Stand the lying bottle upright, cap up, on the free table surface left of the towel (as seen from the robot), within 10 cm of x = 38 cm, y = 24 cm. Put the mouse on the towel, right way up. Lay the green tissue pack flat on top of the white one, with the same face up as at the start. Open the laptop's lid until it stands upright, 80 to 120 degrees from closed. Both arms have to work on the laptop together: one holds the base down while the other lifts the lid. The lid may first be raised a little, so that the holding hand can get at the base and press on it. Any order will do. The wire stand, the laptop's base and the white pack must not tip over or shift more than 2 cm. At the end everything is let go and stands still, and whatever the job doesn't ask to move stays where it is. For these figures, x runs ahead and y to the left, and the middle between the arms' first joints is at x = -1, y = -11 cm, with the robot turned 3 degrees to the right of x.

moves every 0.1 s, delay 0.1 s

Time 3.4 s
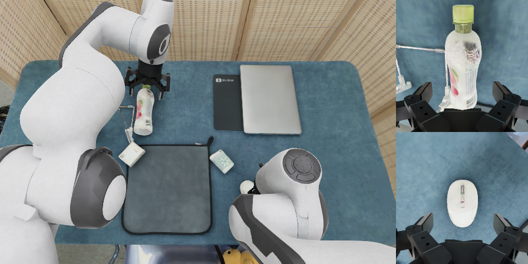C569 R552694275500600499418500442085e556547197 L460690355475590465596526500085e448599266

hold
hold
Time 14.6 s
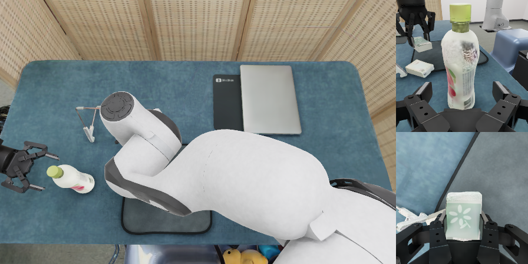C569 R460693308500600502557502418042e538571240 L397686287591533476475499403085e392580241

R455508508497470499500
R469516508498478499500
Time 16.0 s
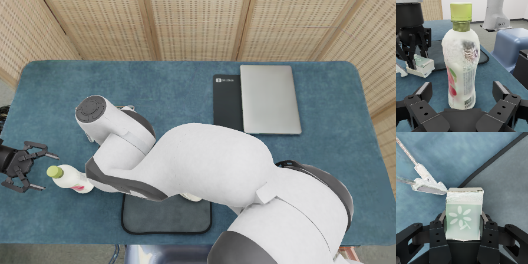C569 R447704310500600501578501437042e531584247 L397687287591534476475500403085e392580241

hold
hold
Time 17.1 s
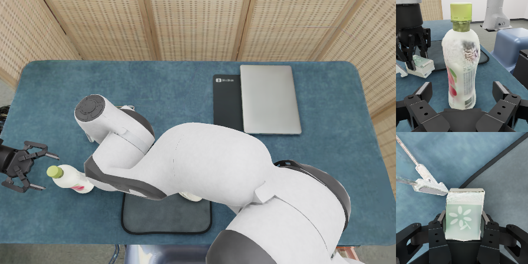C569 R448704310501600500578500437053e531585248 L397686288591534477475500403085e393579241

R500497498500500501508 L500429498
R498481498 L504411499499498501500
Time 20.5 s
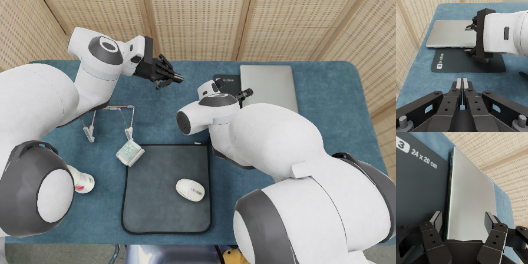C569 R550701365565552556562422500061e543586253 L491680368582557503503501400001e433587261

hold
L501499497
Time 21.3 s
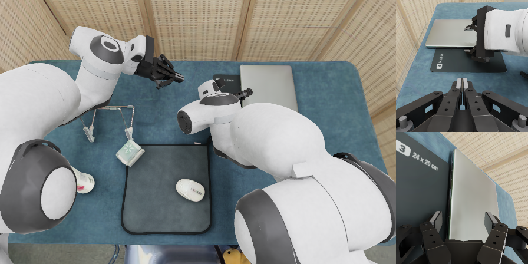C569 R550702366564553556564423499061e543586253 L491681368582558501502500400001e433588262

L499499498
R502503500 L499499498
R504506500 L499499498
R509506500 L499499498
R513505500 L499499498
R516503500 L499499498
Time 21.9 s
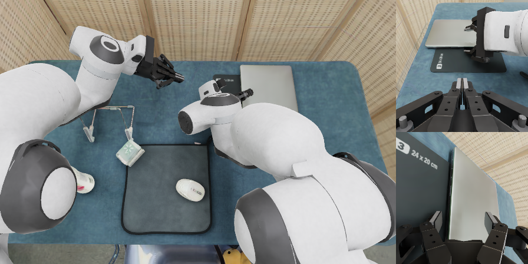C569 R552703366564552556564423499061e544587253 L491681368582557501502500400001e433588262

R517502499 L499499498
R517501498 L499499498
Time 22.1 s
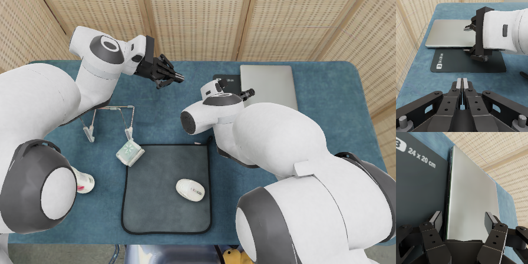C569 R553703366563553557564423499061e544587254 L491681368582557501502500400001e433588262

R516500497 L499499498
R514498497 L499499498
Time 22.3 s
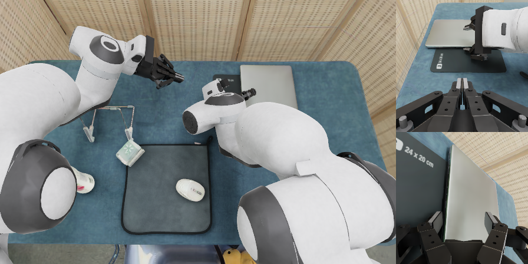C569 R554703366563553557565424500061e545587254 L491681368582558502502500400001e433588262

R514495496
R514492496
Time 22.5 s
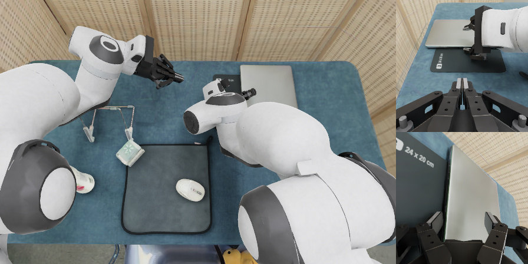C569 R554703366562553557565424500061e545587254 L491681368582558501502500400001e433588262

R514489496
R514486496
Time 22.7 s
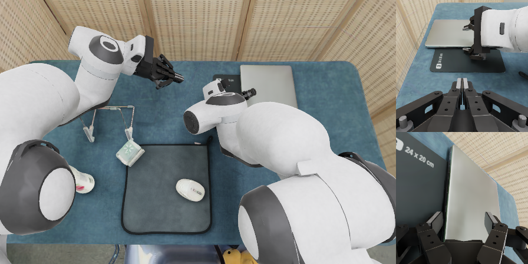C569 R554703366562553557565424500061e545587254 L491681368582558501502500400001e433588262

R515483496
R515480496
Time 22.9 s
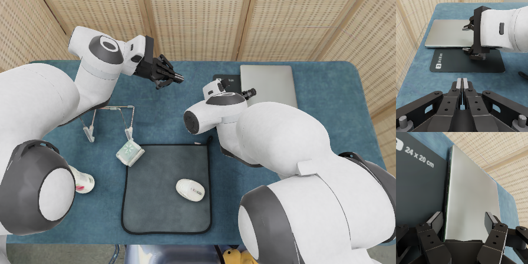C569 R554703366562554557565424500061e545586254 L491681368582558501502500400001e433588262

R515478496
R516476496
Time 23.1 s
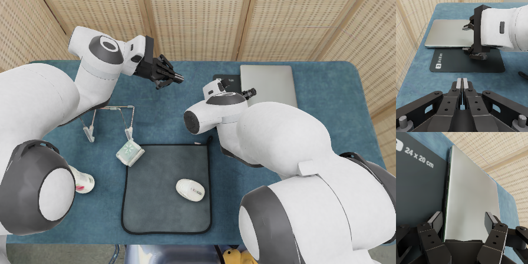C569 R554702366562554557566424500061e545586253 L491681368582558501502500400001e433588262

R516476496
R516476496
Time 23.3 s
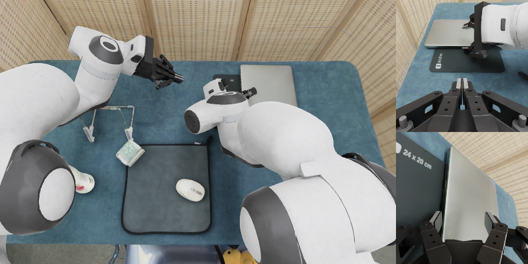C569 R554701366562554558566425500061e545585253 L491681368582558501502500400001e433588262

R517474496499502497500
R517473496499502497500
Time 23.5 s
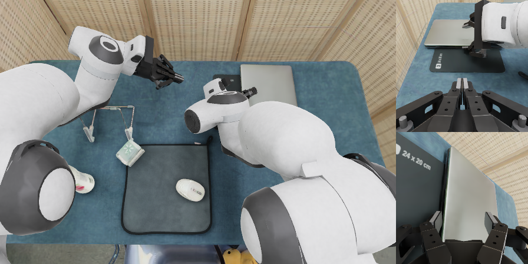C569 R554700366562554558566425500061e546585253 L491681368582558501502500400001e433588262

R518472496499502497500
R518471496499502497500
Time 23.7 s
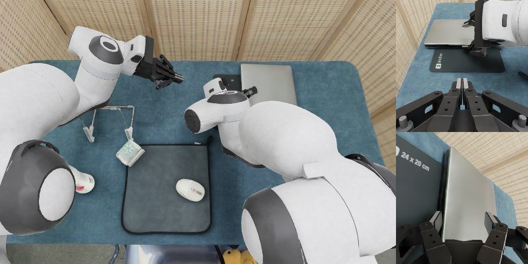C569 R554699366561554558566425500061e546584252 L491681368582558501502500400001e433588262

R519471496499502497500
R519472495499502497500
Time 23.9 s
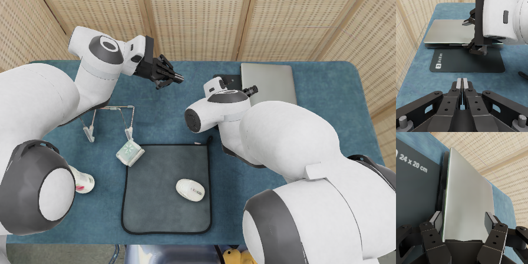C569 R554698367561553558566425500061e546583251 L491681368582558501502500400001e433588262

R520473495499502497500
R520473495498503497500
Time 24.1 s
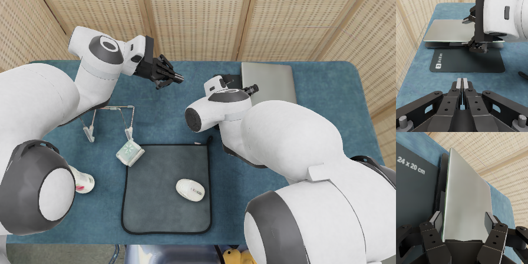C569 R554696367561553559566425499061e546582251 L491681368582558501502500400001e433588262

R520474495498503497500
R521474495498503497500
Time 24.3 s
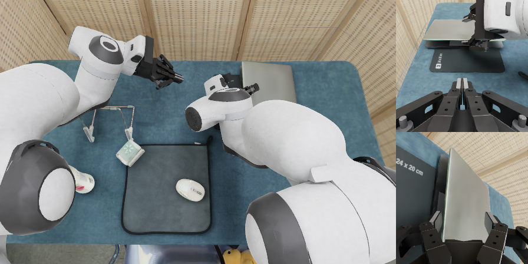C569 R554694367561553559566425499061e546581250 L491681368582558501502500400001e433588262

R521474494498503497500
R521475493498503497500
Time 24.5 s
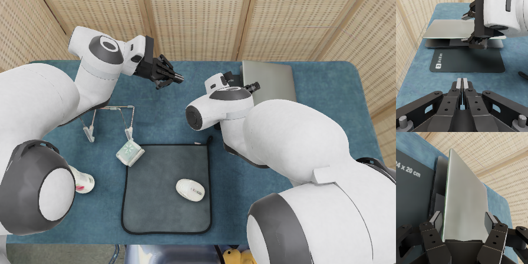C569 R555693367561553559566425499061e547580250 L491681368582558501502500400001e433588262

R521475492498503498500
R521478492498503498500
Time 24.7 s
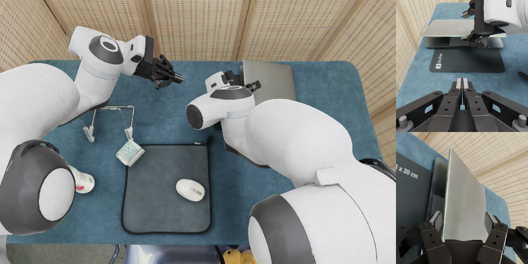C569 R555692367561553559566425499061e547580249 L491681368582558501502500400001e433588262

R521479492498503498500
R519486492497503497500
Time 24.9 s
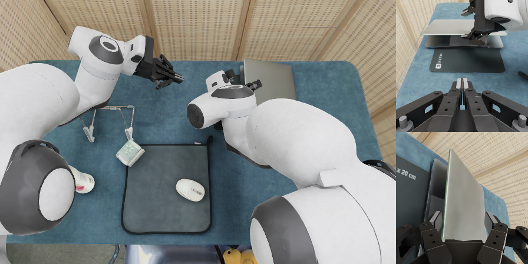C569 R555690367561553559566425499061e547579249 L491681368582558501502500400001e433588262

R517493492497503497500
R515499492497503497500
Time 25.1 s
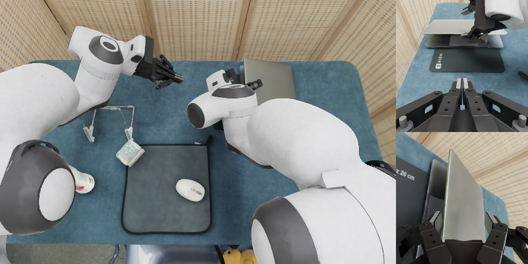C569 R555690367561553559566425499061e547578249 L491681368582558501502500400001e433588262

R514504492497503497500
R514504492497503497500
R513503492497503497500
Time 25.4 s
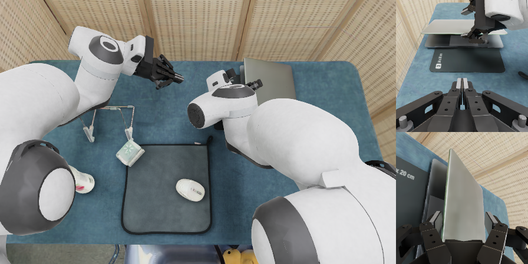C569 R556690367561553559566425499061e547579249 L491681368582558501502500400001e433588262

R511501493498503498500
R508500493498503498500
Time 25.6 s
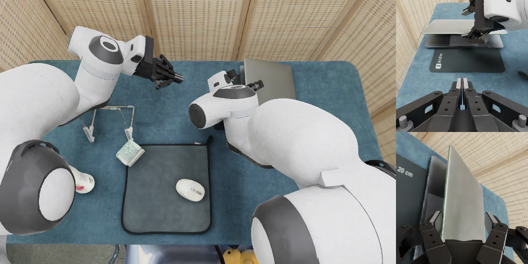C569 R557691367561553559566425499061e547579249 L491681368582558501502500400001e433588262

R507499494498503498500
R507499494498503498500
R507499494498503498500
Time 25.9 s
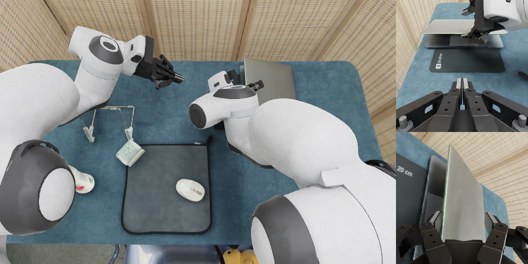C569 R557691367562553558566425499061e548579249 L491681368582558501502500400001e433588262

R507499494498502498500
R506498495
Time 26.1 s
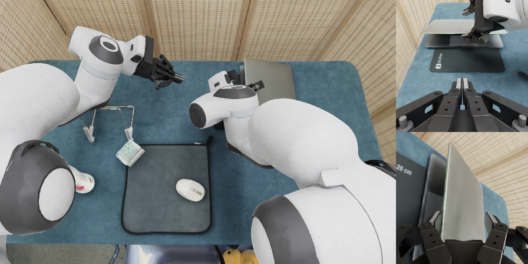C569 R558691366562553557565424499061e548579249 L491681368582558501502500400001e433588262

R504498496
R503497498
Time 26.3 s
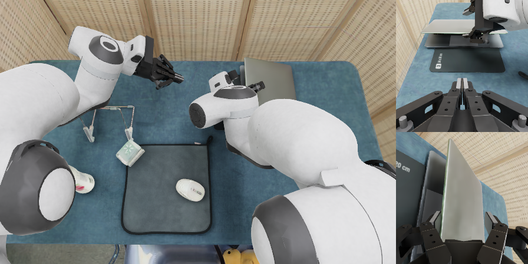C569 R558692366563553556565424499061e548579249 L491681368582558501502500400001e433588262

R502497498
R501497499
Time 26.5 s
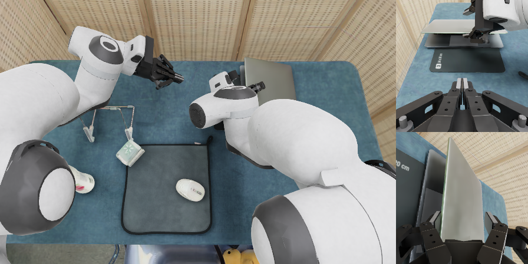C569 R559691366563553556564424500061e548579249 L491681368582558501502500400001e433588262

R501497499
R501497499
R501497499
R501497499
R501497499
R501497499
R501498499
hold
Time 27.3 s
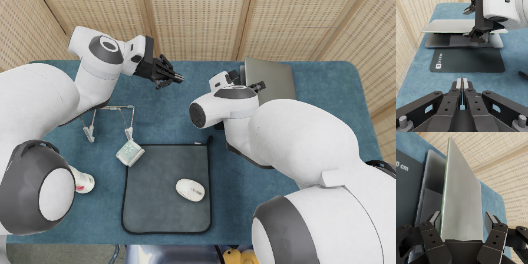C569 R559691366564553556564423499061e548579249 L491681368582558501502500400001e433588262

hold
hold
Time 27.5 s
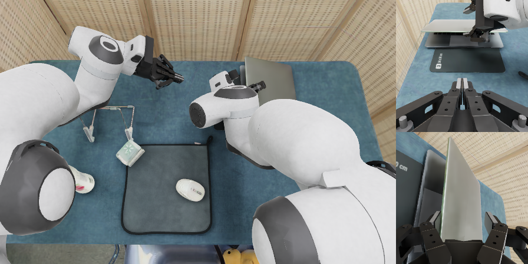C569 R559690365564553556564423499061e548578249 L491680368582558501502500400001e433588262

hold
hold
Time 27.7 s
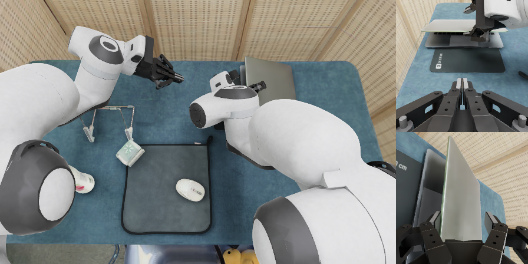C569 R559690365564553556564423499061e548578248 L491680368582558501502500400001e433588262

R499501501
R498501501
R498501501
R498501501
R495507495 L510505501
R491512488 L519509501
R490512473502498500500 L540518500
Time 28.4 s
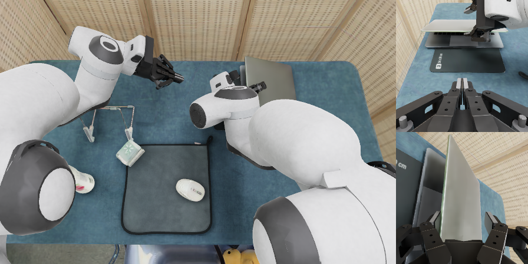C569 R560691364564553556564423500061e548578248 L492681368582557501502500400001e433588262

R488510461505496501500 L558526501
R488504450508494500500 L575533501
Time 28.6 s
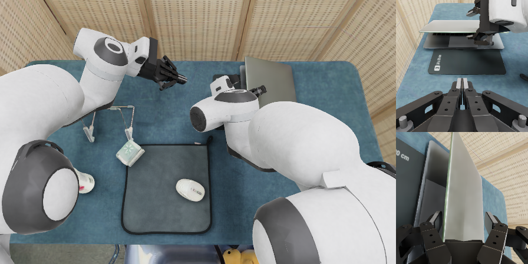C569 R559694360564553555564423500061e547577247 L498683367582557501501500400001e435590263

R489499442509492500500 L583537502
R491495447508492501500 L585539503
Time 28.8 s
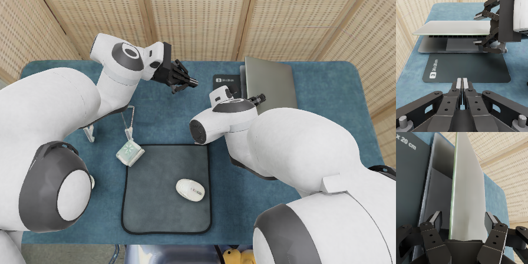C569 R559695352563551559563423500061e547574245 L510688366582557501500501400001e440593264

R491493455507493501500 L584539505
R492492473506494501500 L573534507
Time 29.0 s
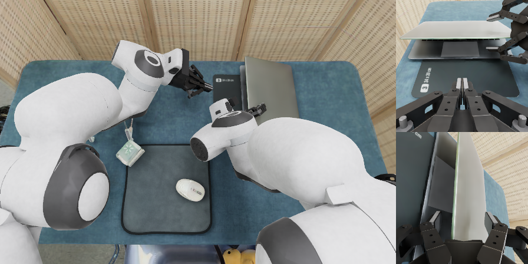C569 R559696344561550561563423500061e547570241 L523694365582558500500501400001e446598266

R492492488505496501500 L564529509
R491495498505497501500 L546520510
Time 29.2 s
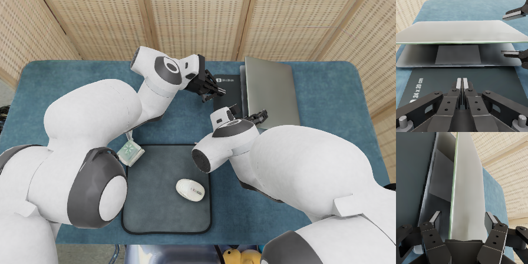C569 R559694340561550562563423500061e547568239 L534699364582558500499501400001e451604267

R490497503504497501500 L531513511
R490499505504497501500 L526507511
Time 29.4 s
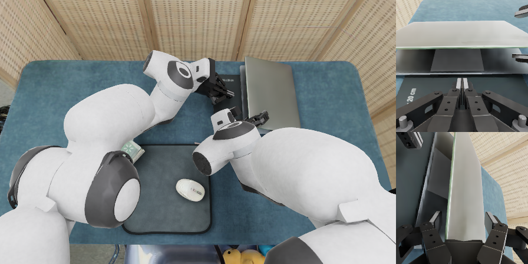C569 R559694340561549562563423500061e547567238 L538702365582558500500501400001e453607267

R489500505504497501500 L527504510
R491501504503497501500 L534503507
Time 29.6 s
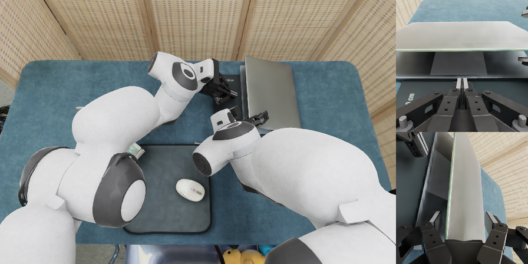C569 R558693340560549564564423499061e546567238 L542703366582557500500500400001e456610268

R494501503 L541504505
R497502502 L537509504
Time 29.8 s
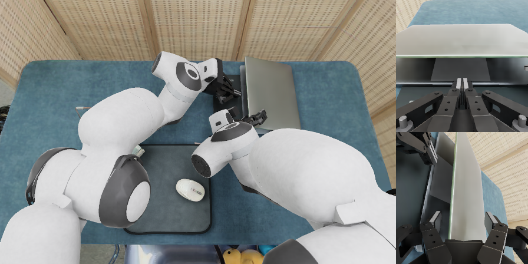C569 R556693341558548566564423499061e546567238 L547703366583556501500500400001e458613267

R500502501 L529514504
R501502501 L517520505
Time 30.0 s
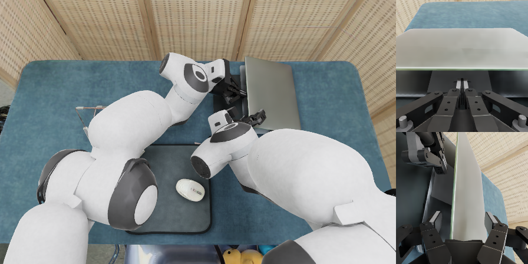C569 R556693341558548566564423499061e546567238 L552704365583556501501500400001e460616267

R501502501 L508523505
R505495500 L503518506
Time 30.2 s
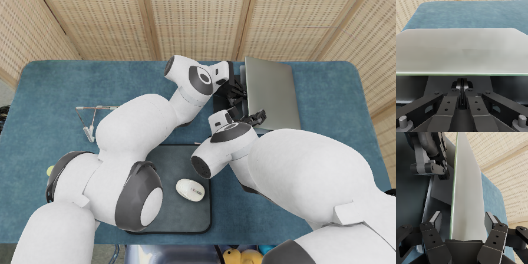C569 R557693341558547566564423499061e546567238 L554706366583556501501500400001e462618267

R509487500 L502512505
R500500500 L500500500500500500499
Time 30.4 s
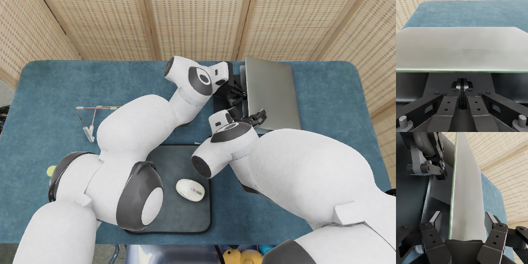C569 R557693341558547566564423499061e546567238 L554706366583556501501500400001e462619267

R500500500
R498502499
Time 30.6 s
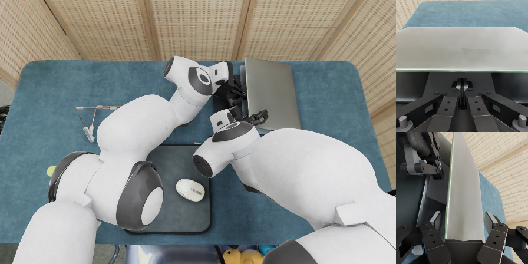C569 R558692341559547566564423498061e546567238 L554706366583556501501500400001e461619267

R498501499
R498501500
R498501500 L500502500
R498501500 L500504500
R498501500 L500506500
R498501500 L500508500
R501493499 L500509500
R504484499 L500511500
R507476499 L500511500
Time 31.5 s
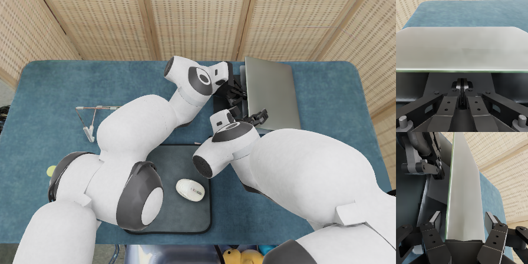C569 R558692341559547566564423498061e546567237 L554706366583556501501500400001e461619267

R511469498499500502500 L500511500
R518460496498500504500 L500511500
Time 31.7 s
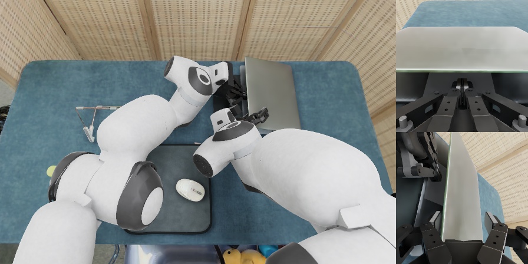C569 R558689342558547566564423498061e547566236 L553706366583556501501500400001e461619267

R526453496497501506500 L500511500
R537445495496503510500 L500511500
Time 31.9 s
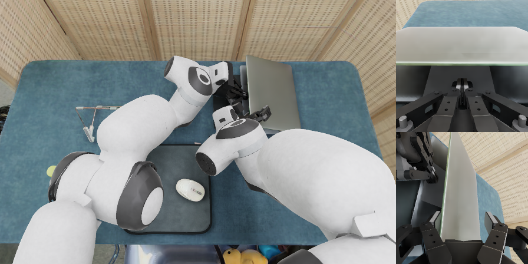C569 R559687342557549566566425498061e548564234 L553706366583556501501500400001e461619267

R546440495496504513500 L500511500
R555441495496506516500 L500511500
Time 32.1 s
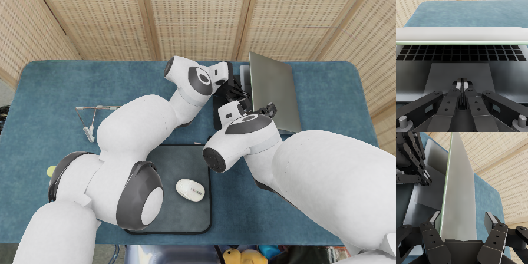C569 R563680342553554565571430500061e553559229 L554706366583556501501500400001e461619267

R561444494495506517500 L500511500
R566451493495506517500 L500511500
